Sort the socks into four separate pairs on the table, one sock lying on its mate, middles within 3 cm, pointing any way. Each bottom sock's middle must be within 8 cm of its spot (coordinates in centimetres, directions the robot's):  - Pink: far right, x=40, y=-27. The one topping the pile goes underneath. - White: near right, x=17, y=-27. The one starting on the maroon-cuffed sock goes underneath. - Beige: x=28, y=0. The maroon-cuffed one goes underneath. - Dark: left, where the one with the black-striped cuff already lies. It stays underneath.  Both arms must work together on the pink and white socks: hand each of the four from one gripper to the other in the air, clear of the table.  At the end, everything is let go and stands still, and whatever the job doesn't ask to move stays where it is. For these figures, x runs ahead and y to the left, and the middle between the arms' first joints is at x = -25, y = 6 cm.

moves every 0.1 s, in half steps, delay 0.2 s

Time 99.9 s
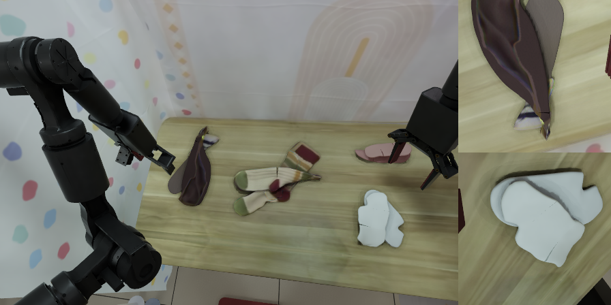C563 R591671311500596473554477419084e600613263 L439655320501600501411500546083e432626271

R485504494509462509500e470532482
R487504492507462509500e469530480
R489506489507464509500e469528480
R490504487507468507500e471528479
R492504485507470507500e473526479
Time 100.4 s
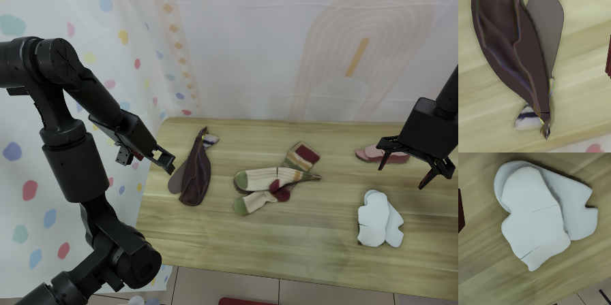C563 R588672309501598481582489445084e592620258 L439655320501600501411500546083e432626271

R496506482505474507500e475524479
R498506482505478505500e477520481
R500504482504478503500e478518483
R500504484502482504500e482514484
R500504486500486504500e484510488
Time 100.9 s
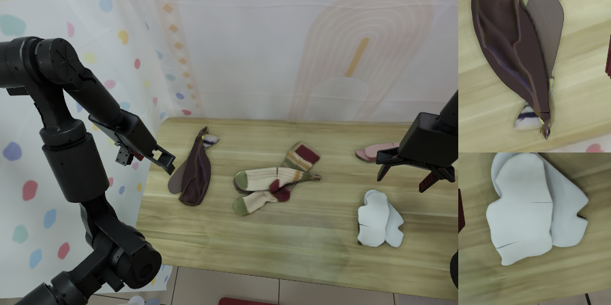C563 R587673305500599486595496468084e586626253 L439655320501600501411500546083e432626271

R501502488500488504500e489510489
R501502490502492502500e491508491
R501502494e493506493
Re498502498
hold
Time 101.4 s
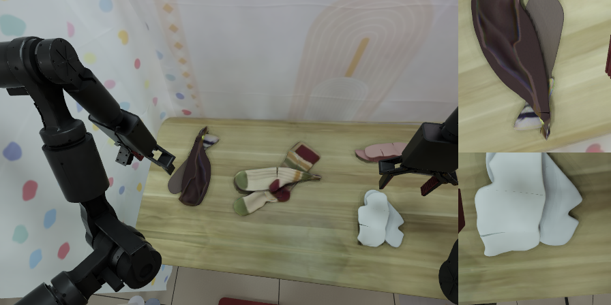C563 R587673303499599487597498477084e583629251 L439655320501600501411500546083e432626271

hold
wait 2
R497508492500502500460
R496518482500502500460
R492538465498504500460
R490556453498508500477
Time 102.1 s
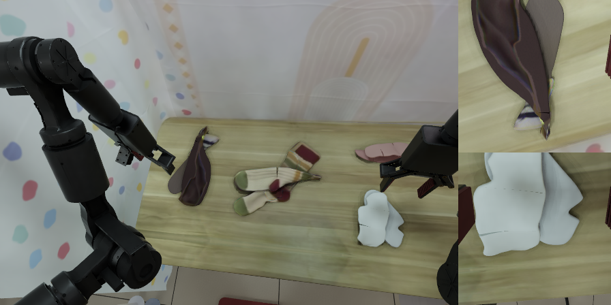C563 R587675301499599487597498477056e582632247 L439655320501600501411500546083e432626271

R490566453500506498500
R491568457500506498500
R492556471
R496544484e515526474
R497530494e523518487
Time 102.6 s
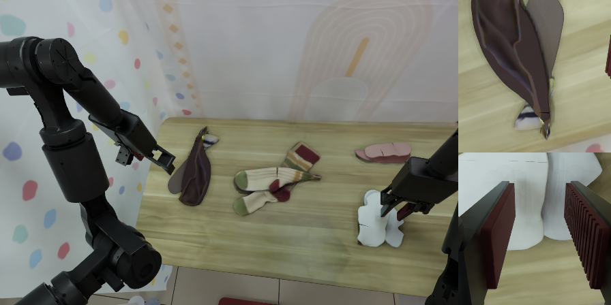C563 R585691290499599486596497471030e580641237 L439655320501600501411500546083e432626271

R502518498
R502508500
hold
hold
hold
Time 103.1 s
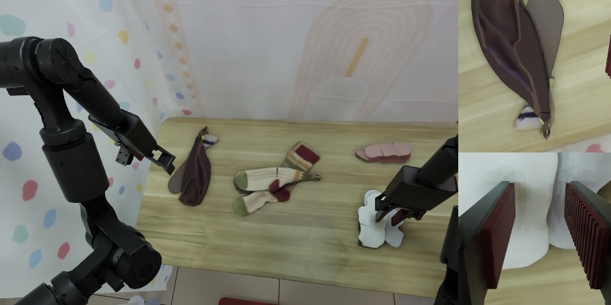C563 R584694290498599486596498471030e581644234 L439655320501600501411500546083e432626271

R500502500
R500504500
R500504500
R500504500e520506500
R500506500e524506499
R500500500
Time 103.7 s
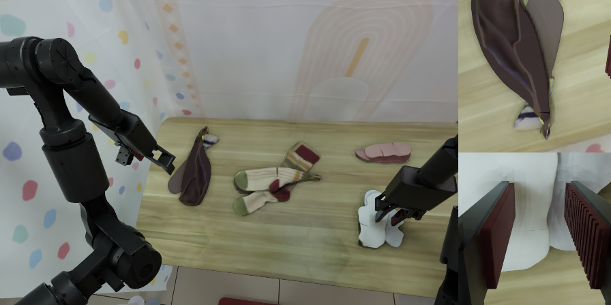C563 R584695290498599486596498471030e582644234 L439655320501600501411500546083e432626271

R500500500
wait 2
R500504500
R500506500
R500504500500502500470
R500502500500502500470
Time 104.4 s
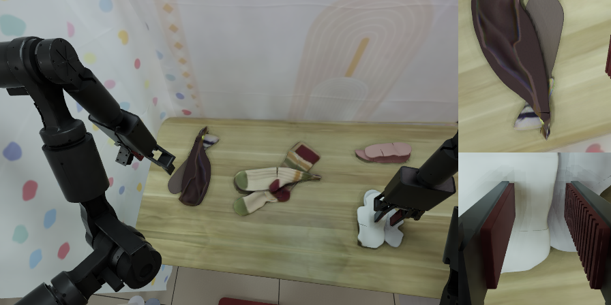C563 R584695290498599486596498471030e584645234 L439655320501600501411500546083e432626271

R502500500500500500481e518504500
R500500500500500500493e522504501
R502500500500500500493
R500500500500500500493
hold
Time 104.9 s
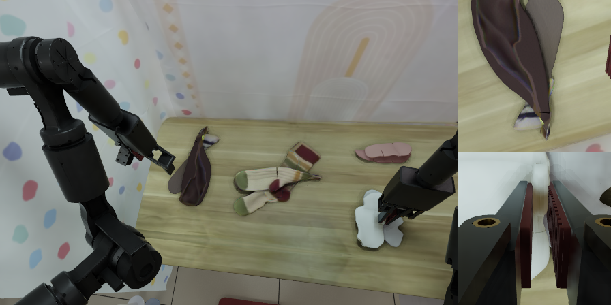C563 R584696290498599486596498471008e586645234 L439655320501600501411500546083e432626271

hold
hold
hold
hold
hold
hold
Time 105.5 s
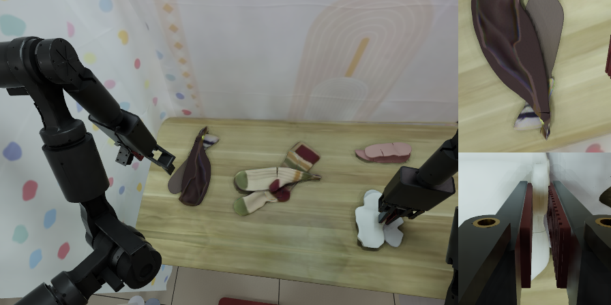C563 R584696290498599486596498471008e587645234 L439655320501600501411500546083e432626271

R502492500
R504486500
R512480503
R521476504
R533486504
R539496505
R533506504
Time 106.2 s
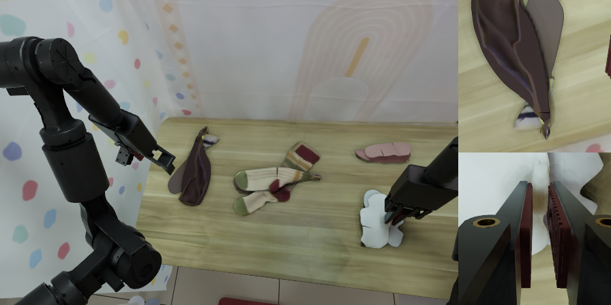C563 R588692290498599486596497471008e590645235 L439655320501600501411500546083e432626271

R525514503
R512514501
R504512500
R502506500
hold
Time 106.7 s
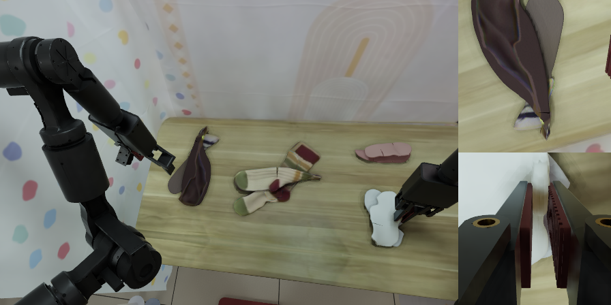C563 R593694291499599486595497470008e593645236 L439655320501600501411500546083e432626271

hold
hold
R504500500500500500532
R508500497500500500532
R514498496500500500527
R519496494500500500509
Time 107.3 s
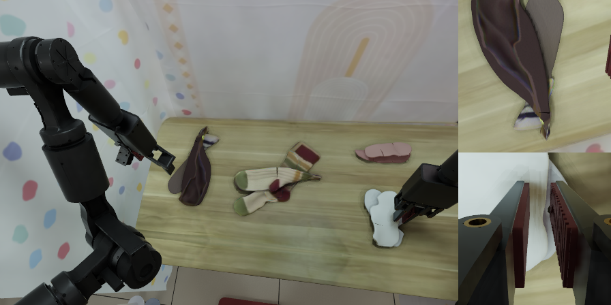C563 R594695290498599486596497471031e593646236 L439655320501600501411500546083e432626271

R512488497
R504480500
R501456508500500500507
R498436516502500500507
R491418541502500500528
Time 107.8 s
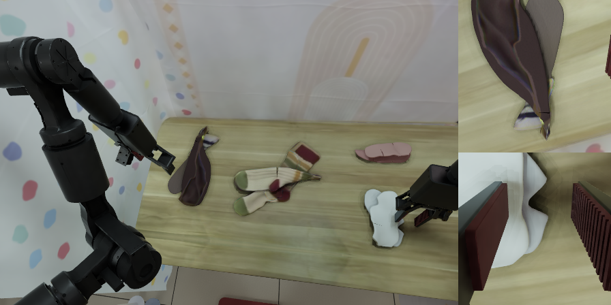C563 R597691289498599485596497471040e595643239 L439655320501600501411500546083e432626271

R483406560500500500525
R478406571500500500535
R475410574502500500522
R480434555502498500514e476430547
R488456536500498500505e479452529
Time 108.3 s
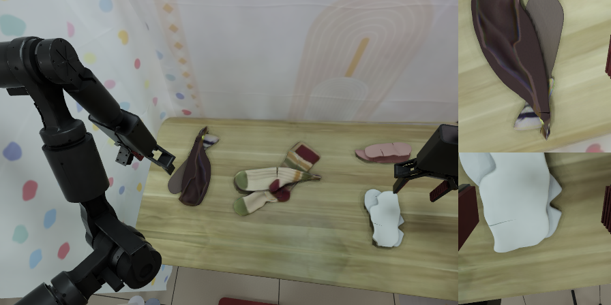C563 R592668303498599485595497470081e593629252 L439655320501600501411500546083e432626271

R492478515
R498492504
hold
hold
hold
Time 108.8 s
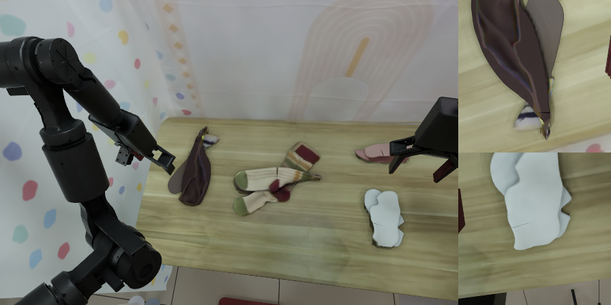C563 R590663308499599486596497471084e590620258 L439655320501600501411500546083e432626271

hold
hold
hold
hold
hold
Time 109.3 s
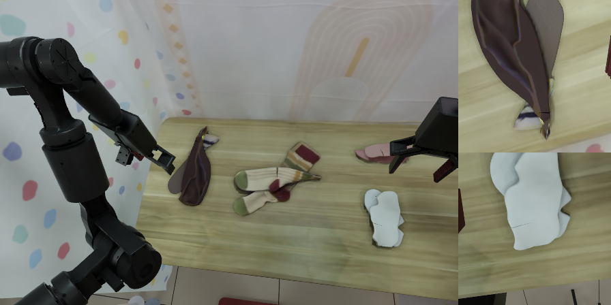C563 R590663308499599486596497471084e591620258 L439655320501600501411500546083e432626271

hold
hold
hold
hold
hold
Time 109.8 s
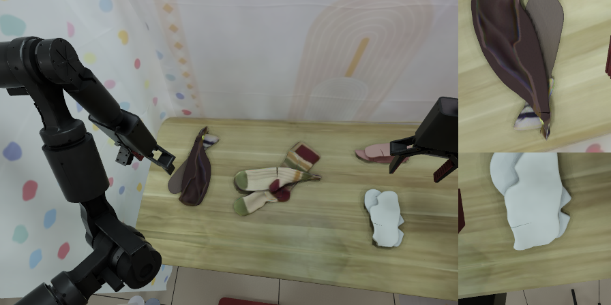C563 R591663308499599486596497471084e591620258 L439655320501600501411500546083e432626271

done
